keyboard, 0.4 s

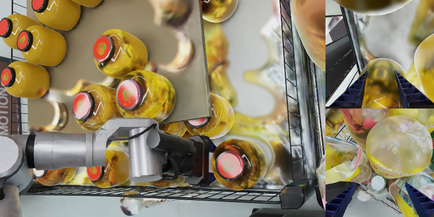R 270 444 -7, -32 82 48, 83 -1 56, 103. L -339 796 -65, 10 98 -17, -5 17 98, 57. Camera 1547, -54 84 10, 84 54 0

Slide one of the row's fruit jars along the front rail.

L> d38 w2 q1 l6 x1
